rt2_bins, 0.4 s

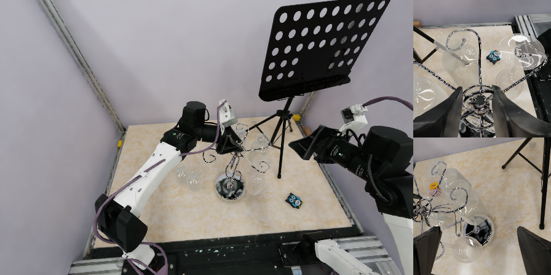R 251 -245 402, 91 27 -32, 12 -90 -41, 86. L 301 -57 358, -9 -98 -17, -100 9 4, 33. Camera -60 75 845, 64 -3 -77, -7 -100 -2

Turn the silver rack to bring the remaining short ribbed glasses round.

0 128 128 128 128 128 128 2 128 131 126 128 129 173 191
